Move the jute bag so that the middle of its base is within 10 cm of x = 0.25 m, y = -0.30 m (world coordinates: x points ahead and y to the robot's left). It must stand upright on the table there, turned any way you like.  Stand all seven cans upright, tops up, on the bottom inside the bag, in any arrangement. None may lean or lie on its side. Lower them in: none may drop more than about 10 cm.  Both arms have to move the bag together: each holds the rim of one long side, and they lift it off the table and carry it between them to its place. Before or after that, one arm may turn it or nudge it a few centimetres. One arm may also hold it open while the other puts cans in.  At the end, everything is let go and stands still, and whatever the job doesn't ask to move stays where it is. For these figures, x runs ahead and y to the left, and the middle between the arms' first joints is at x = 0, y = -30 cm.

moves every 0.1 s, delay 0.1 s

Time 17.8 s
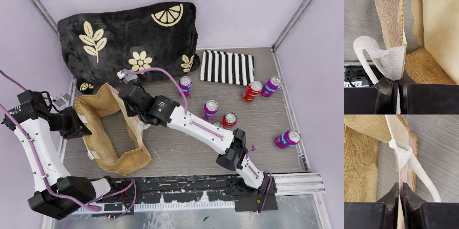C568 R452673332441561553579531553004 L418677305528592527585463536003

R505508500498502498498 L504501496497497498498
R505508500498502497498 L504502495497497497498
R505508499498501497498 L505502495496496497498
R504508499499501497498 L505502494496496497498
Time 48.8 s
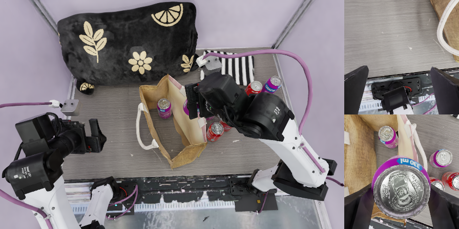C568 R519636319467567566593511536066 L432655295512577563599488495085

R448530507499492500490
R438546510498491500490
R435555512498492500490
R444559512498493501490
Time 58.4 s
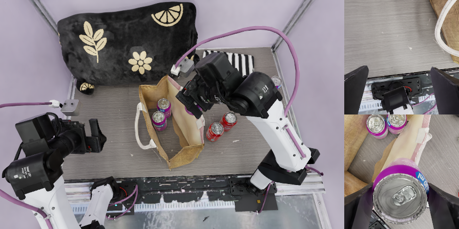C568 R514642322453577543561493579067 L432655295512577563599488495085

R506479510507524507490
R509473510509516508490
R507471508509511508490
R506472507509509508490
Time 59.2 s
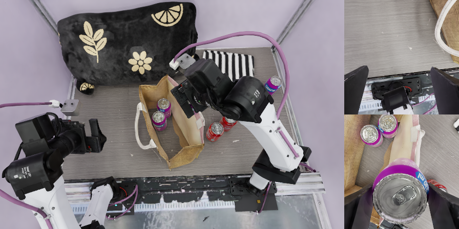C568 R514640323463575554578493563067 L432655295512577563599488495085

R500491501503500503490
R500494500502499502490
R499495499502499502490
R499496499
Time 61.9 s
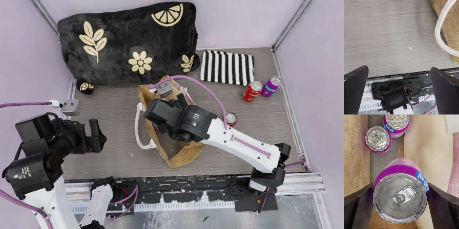C568 R498668317483576562591488540067 L432655295512577563599488495085

R498547519504507501490
R500541519505506502490
R502537519505506503490
R504529520505505503490
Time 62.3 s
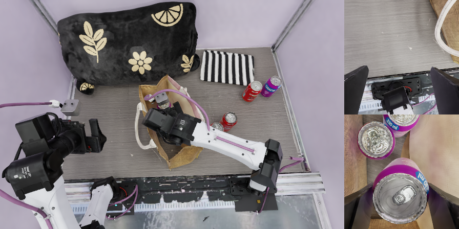C568 R496687319486577562591486538067 L432655295512577563599488495085

R504524520505505503490
R503518521505504502490
R502516521504504501490
R502515522503503500490
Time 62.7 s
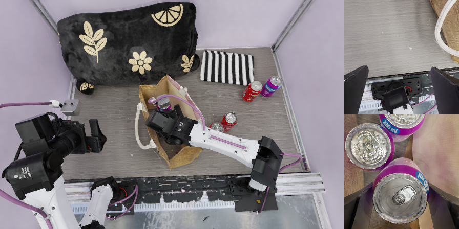C568 R495696322485576564593488535067 L432655295512577563599488495085

R502518524503503499490
R503521522502502498490
R503525519501502496490
R503522514500501496514
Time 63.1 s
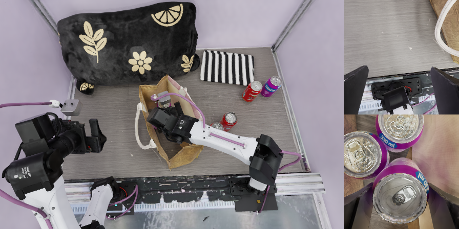C568 R495698327483573566594491534067 L432655295512577563599488495085

R502516510499501496511
R502512507500501497509
R504513505498501496500
R505514504498502496500
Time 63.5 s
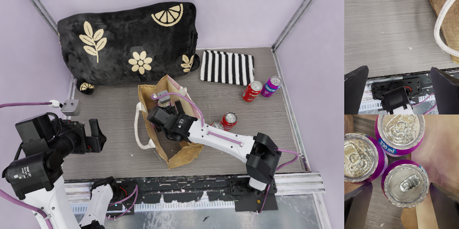C568 R494700329483572567593490534077 L432655295512577563599488495085

R505514504498502496500
R503506504498502496500
R502497503498502496500
R499481501498501497500
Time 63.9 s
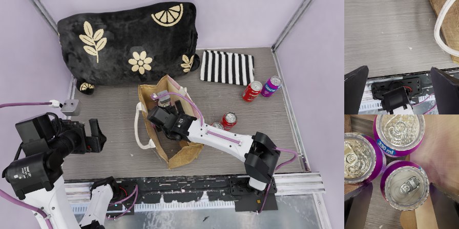C568 R494701330485573567593488534077 L432655295512577563599488495085

R497467500
R498446501500501501500
R502433501500500503500
R517428499497500502500
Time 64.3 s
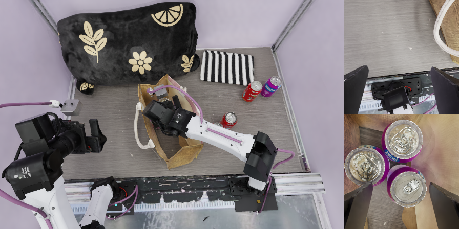C568 R491690332482571568594491534077 L432655295512577563599488495085

R533430497495499500500
R552436499492499500500
R565441499491497500500
R580457501489497499507
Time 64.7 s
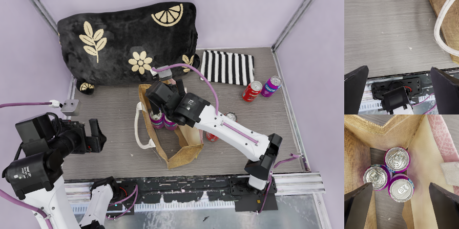C568 R495668338478568570595498531077 L432655295512577563599488495085

R587470503488497499507
R588492504486497497508
R584511504485497496500
R579530503483496494500
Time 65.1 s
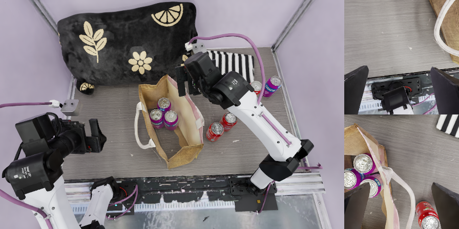C568 R520655348480570569597503525084 L432655295512577563599488495085

R574540502482495494500
R571540503483495495500
R568538504486495497500
R566535506489495499500
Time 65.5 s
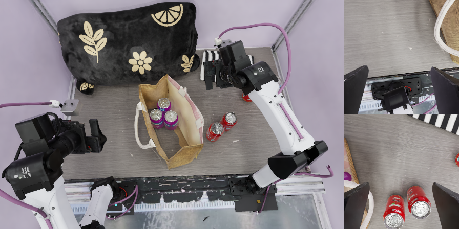C568 R547666356488580559598500519085 L432655295512577563599488495085

R564534508491495500500
R562534509492496500500
R561537511492496501500
R558543512491495501500
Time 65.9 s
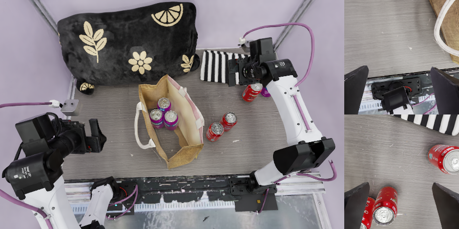C568 R571674362493583555599499514085 L432655295512577563599488495085

R557550512490495501500
R546545508491495501500
R534537504493494502500
R520527501495494503500
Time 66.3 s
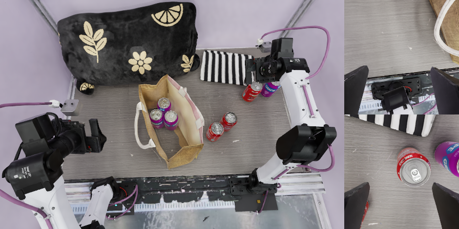C568 R592686369497586551599497511085 L432655295512577563599488495085

R512521499495494503500
R502517496495494504500
R496515493494495504500
R493510491495496504500
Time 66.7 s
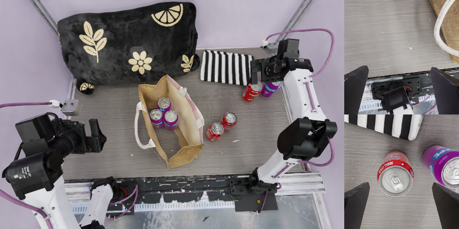C568 R598690372496586551599497513085 L432655295512577563599488495085

R491508491495496504500
R491508491495496504500
R491508490495496504500
R491508490495497504500
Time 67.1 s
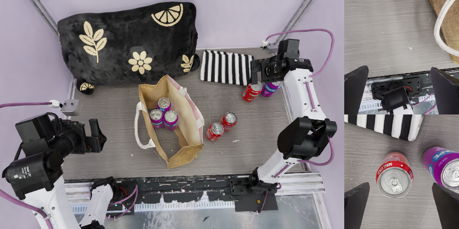C568 R598690372495586551599497514085 L432655295512577563599488495085

R493508490495498503500
R495507491495499503500
R497506493496500502500
R499504495
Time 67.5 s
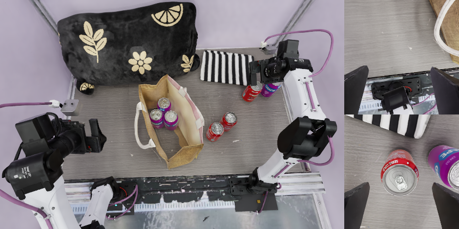C568 R597691370492587548599500516085 L432655295512577563599488495085

R500502498
hold
hold
hold
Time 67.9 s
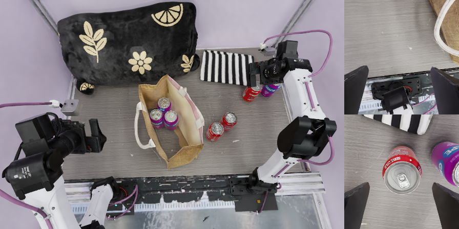C568 R596693369491588546599501517085 L432655295512577563599488495085

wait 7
R501507502
R502515502
R502525502
R502530504
R503528507503500499500
R503524509505500499500
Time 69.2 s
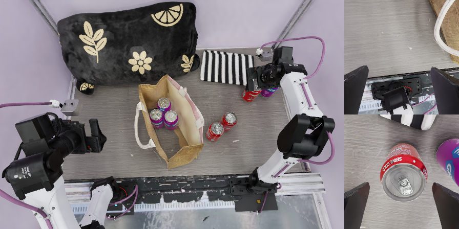C568 R596701367491590544599502517085 L432655295512577563599488495085

R503517510505500498500
R503512510505500499500
R503504510504500499465
R503501509504500499465
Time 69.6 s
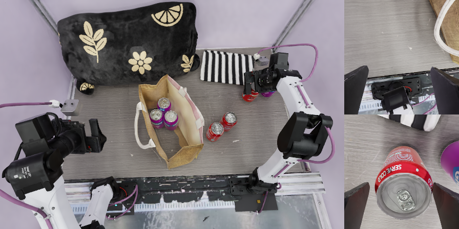C568 R596707368491589545599502517081 L432655295512577563599488495085

R503500506502500499474
R502500505502500499486
R502500505502500499486
R502500505502500499486
R502492505
R502483505
R500465504
R499448502
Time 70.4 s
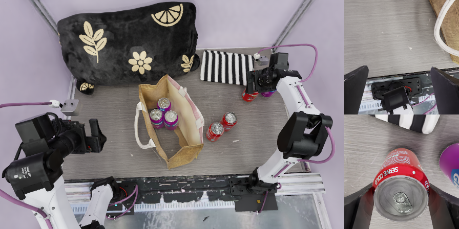C568 R596707368491589545599502516066 L432655295512577563599488495085

R489423496503499499490
R479405491505498499490
R464400479505497500490
R450399467504496501490
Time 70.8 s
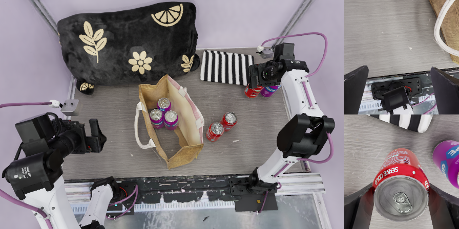C568 R595694369492589544599501517066 L432655295512577563599488495085

R439402455505495502490
R436405448505496502490
R436413444506496503490
R437419443507497503490
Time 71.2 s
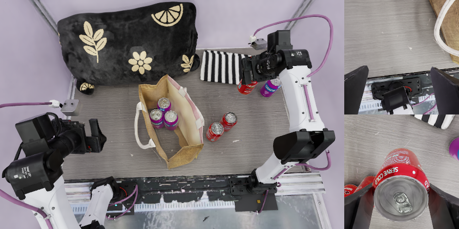C568 R578672361487589545597501525066 L432655295512577563599488495085

R437426442508497505490
R438430441508498505490
R437434441509498507490
R437436441510498509490
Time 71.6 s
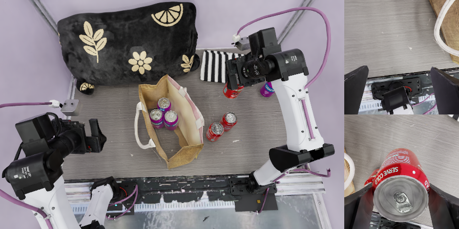C568 R556656346481587546594503533066 L432655295512577563599488495085

R437443441511498511490
R438448441510498512490
R441457447510499512490
R444462452509501513490
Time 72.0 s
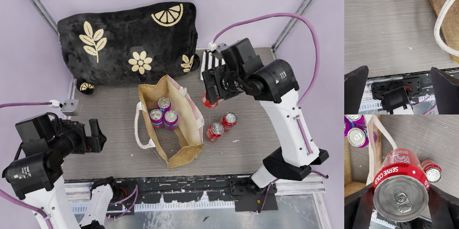C568 R533645329471583547590508543066 L432655295512577563599488495085

R458473468507503511490
R470480479506505509490
R487483493505507507490
R497483500506507506490
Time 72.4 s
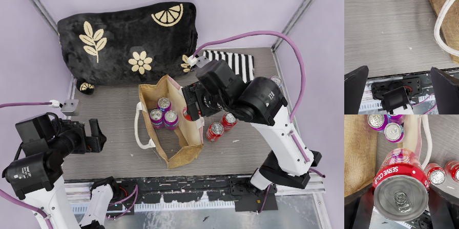C568 R518641316463580547587513547066 L432655295512577563599488495085

R502481503507506506490
R503479501507504506490
R502479500507503506490
R502479500507503506490
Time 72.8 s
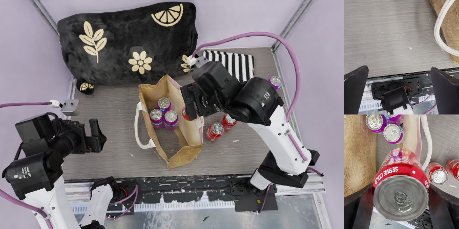C568 R518642317465580548589512543066 L432655295512577563599488495085

R501480500507502506490
R501481499506501505490
R501485499505500504490
R501489499503500503490
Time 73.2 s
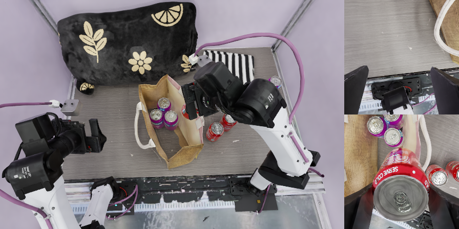C568 R518639317464578552590513542066 L432655295512577563599488495085

R501495499
hold
R499502501
R499505501
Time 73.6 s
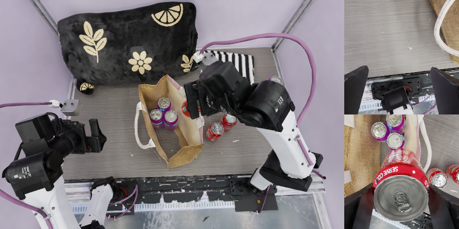C568 R518635317462575554589515542066 L432655295512577563599488495085

R499505501
R499505501
R499505501
R499505501
R499505501
R499505500
R500504500
R500502500
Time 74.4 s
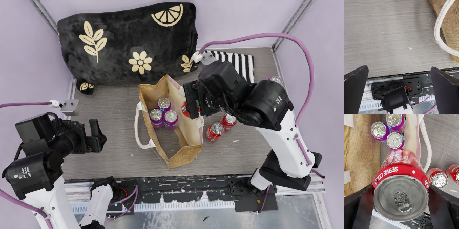C568 R518636317462575554589514542066 L432655295512577563599488495085

hold
hold
hold
hold
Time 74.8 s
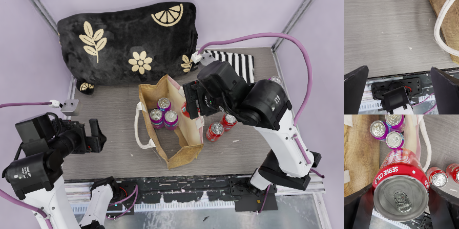C568 R518637317463576553590514542066 L432655295512577563599488495085

hold
R493502496
R486505492
R471517486498500500490
R457529482496500498490
R451546485495503496490
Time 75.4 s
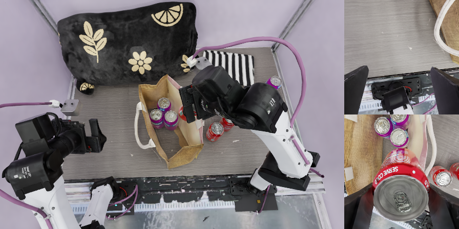C568 R514639313462577551588514545066 L432655295512577563599488495085

R451555491496505496490
R458562500497507495490
R465562505499508496490
R472557510501507498490
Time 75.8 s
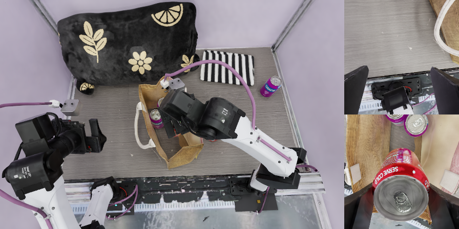C568 R501656307468584544589510545066 L432655295512577563599488495085

R477554512502506500490
R483551514503505501490
R486549515504504502490
R489546515505504503490
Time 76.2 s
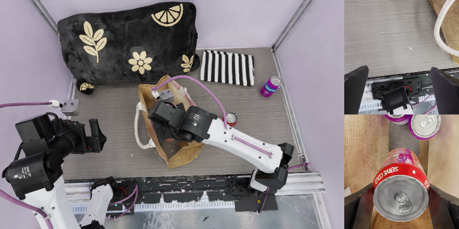C568 R495675308473587542590508542066 L432655295512577563599488495085

R492543515505504504490
R493537515506503504490
R494532515506503505490
R494526517506503504490
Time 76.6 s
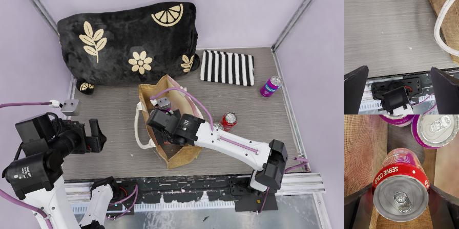C568 R493691309474587542591507542066 L432655295512577563599488495085

R494523518505503504490
R495521519504503502490
R495524518503502501490
R498525515502502499490
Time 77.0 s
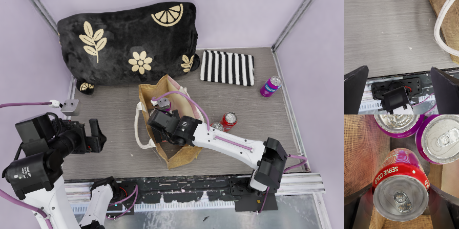C568 R490697313470584544591511540066 L432655295512577563599488495085

R500524512502501498490
R502517508502500498514
R503511506502500498512
R504508505502500498510
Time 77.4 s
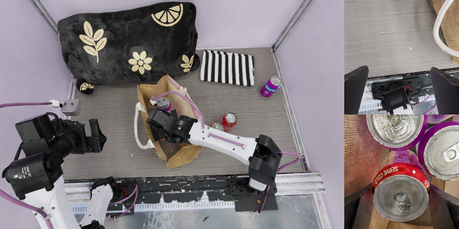C568 R488702315470584545591512540071 L432655295512577563599488495085

R507509501501500497500
R508511499500500496500
R509511499500501496500
R510503500500501496500
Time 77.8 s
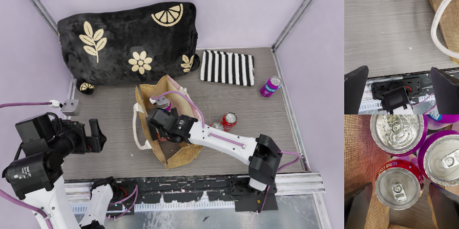C568 R487701317468583546591512540077 L432655295512577563599488495085

R510494500499501496500
R511479502500500496500
R512467503500500496500
R517445507501500497500
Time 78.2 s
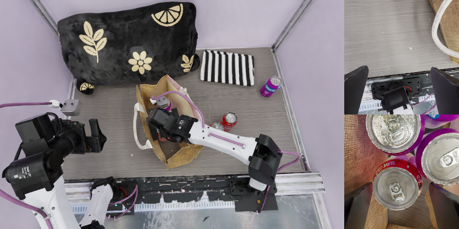C568 R488700317470583546591511540077 L432655295512577563599488495085

R523431510502500496500
R536423511502500495500
R547420510503499493500
R562427511502499491500
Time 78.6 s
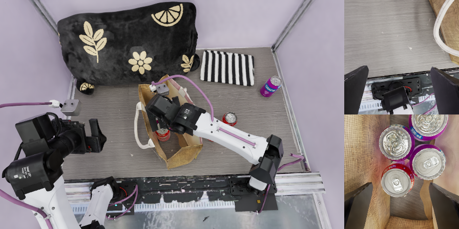C568 R489681323468580550591512539076 L432655295512577563599488495085

R572433511501500489500
R583448513498501489505
R588462514496502489505
R592481514492502489509
